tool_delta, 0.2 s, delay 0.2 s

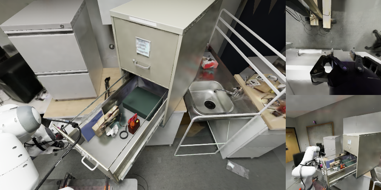R -655 1075 405, 1 100 -1, -100 1 -5, 71. Camera 1006, 0 75 66, 100 0 0

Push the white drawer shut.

R496504506499500497499
